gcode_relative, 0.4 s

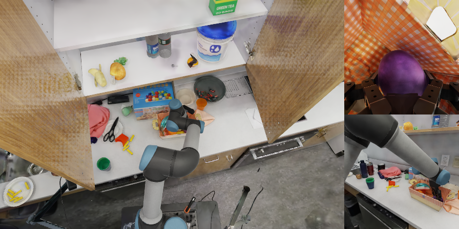R 593 -252 44, -20 -30 -93, -79 -51 34, 69. Camera 6 17 1431, 46 -12 -88, -25 -97 0

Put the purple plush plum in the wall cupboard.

G91 G1 X0.6 Y-0.9 Z0.0 A0.0 B0.0 C0.0 S22.2
